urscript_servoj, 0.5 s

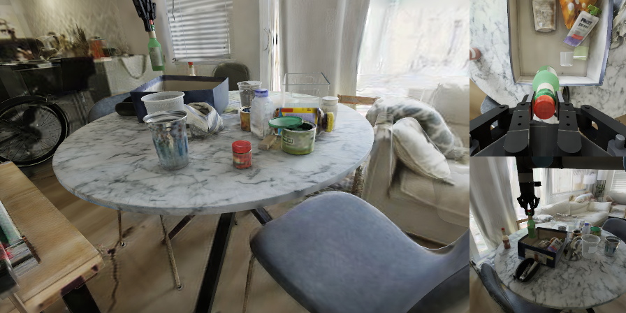R joints -173 -60 55 -85 -90 67, 682 222 330, 0 0 -100, -86 -51 0, 26. Camera 100 -651 264, 68 58 -45, 62 -78 -6
servoj([-3.0155, -1.0395, 0.9589, -1.4886, -1.5676, 1.1647])
rq_move(178)

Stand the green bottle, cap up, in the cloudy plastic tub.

servoj([-3.4066, -1.4402, 1.4872, -1.6159, -1.5687, 0.7741])
rq_move(254)
